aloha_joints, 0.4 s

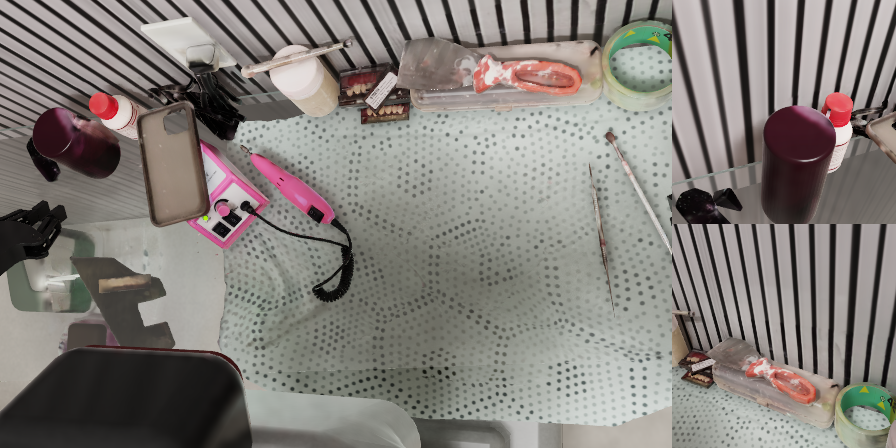R joints -17 101 -37 -112 -94 -104 131, 254 -345 189, 62 39 -68, 48 -88 -7, 41. L joints 17 -120 39 114 118 97 -132, 259 371 107, 64 -19 -74, -24 -97 5, 18. Camera 140 -201 855, 13 26 -96, 3 -96 -26
[0.303, -2.096, 0.677, 1.983, 2.052, 1.689, -2.299, 0.28, -0.295, 1.768, -0.650, -1.959, -1.644, -1.808, 2.295, 0.62]

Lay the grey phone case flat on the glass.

[0.313, -2.079, 0.802, 2.096, 2.125, 1.670, -2.491, 0.27, -0.253, 1.777, -0.713, -2.009, -1.685, -1.814, 2.354, 0.62]
